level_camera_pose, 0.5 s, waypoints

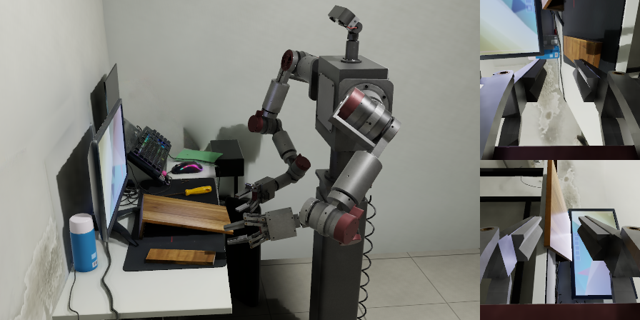R -5 835 1818, -64 0 -77, 0 -100 0, 44. L -31 771 1450, -98 21 -2, 21 98 -4, 34. Camera 856, 0 34 94, 100 0 0
R499709705436500423500400500044 L492693612402521498521598496034

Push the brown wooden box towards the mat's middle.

R499706711436500423500400500045 L492693612402521498521598496035
